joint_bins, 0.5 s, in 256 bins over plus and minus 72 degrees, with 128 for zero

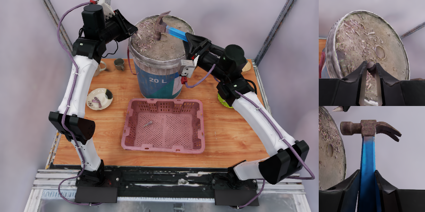R joints 26 79 80 7 -26 -81, 387 -68 485, 60 79 14, 0 -17 99, 25. L joints -12 106 127 -34 15 -33, 493 133 448, 86 -46 -22, -26 -77 58, 16. Camera -175 5 968, 51 3 -86, 2 -100 -2

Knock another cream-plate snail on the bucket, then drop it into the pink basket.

128 128 128 128 128 128 0 121 131 118 127 122 125 0
